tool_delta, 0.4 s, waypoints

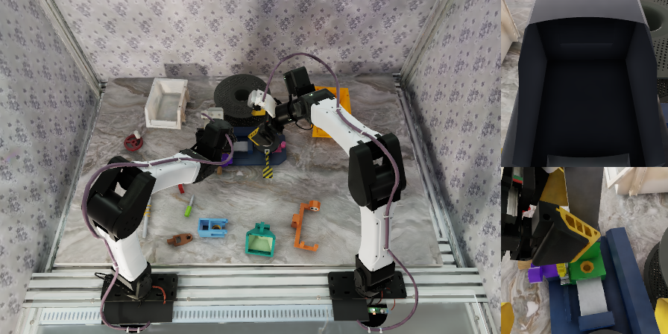R -1 782 587, -80 59 12, 14 -1 99, 80. L -117 835 604, -1 51 86, 100 0 1, 48. Camera 947, -1 87 49, 100 1 0

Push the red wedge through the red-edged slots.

R500500500500499500501 L497500455499499500501
